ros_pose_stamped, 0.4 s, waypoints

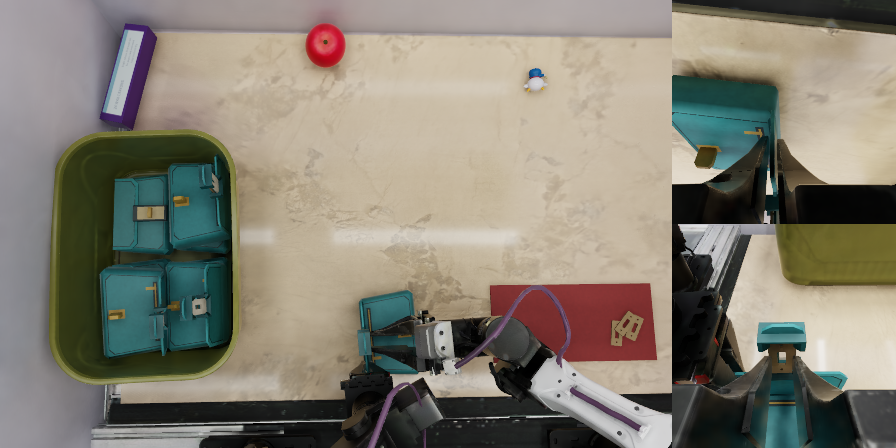R 206 111 121, -7 99 -10, 100 7 -2, 20. L 151 117 64, 7 -8 -99, -7 99 -9, 3. Camera 307 199 870, 12 -4 -99, -1 -100 4
right_pose: {position: {x: 0.2057, y: 0.1110, z: 0.1210}, orientation: {x: -0.512, y: -0.538, z: -0.452, w: 0.494}}
right_gripper: {position: 0.0198}
left_pose: {position: {x: 0.1506, y: 0.1174, z: 0.0638}, orientation: {x: -0.038, y: 0.998, z: -0.041, w: 0.033}}
left_gripper: {position: 0.0029}

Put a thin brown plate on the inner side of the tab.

right_pose: {position: {x: 0.2007, y: 0.1205, z: 0.1216}, orientation: {x: -0.510, y: -0.534, z: -0.446, w: 0.506}}
right_gripper: {position: 0.0000}
left_pose: {position: {x: 0.1512, y: 0.1168, z: 0.0645}, orientation: {x: -0.037, y: 0.998, z: -0.043, w: 0.034}}
left_gripper: {position: 0.0000}
